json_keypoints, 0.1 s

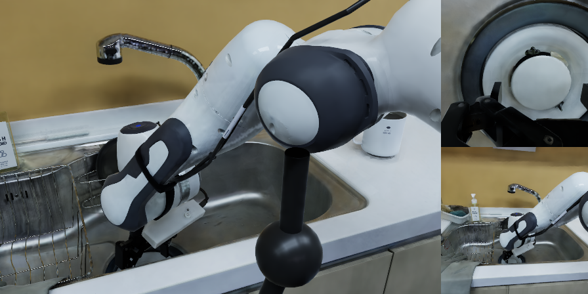R 660 289 89, 2 1 -100, -44 90 0, 88. Camera -45 417 742, 82 -35 -45, -39 -92 0
{"arm": {"points": [657.0, 288.3, 209.3, 683.2, 240.7, 89.4, 635.8, 338.2, 89.2]}}

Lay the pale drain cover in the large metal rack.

{"arm": {"points": [657.1, 293.3, 209.4, 682.7, 245.2, 89.6, 637.1, 343.2, 89.3]}}
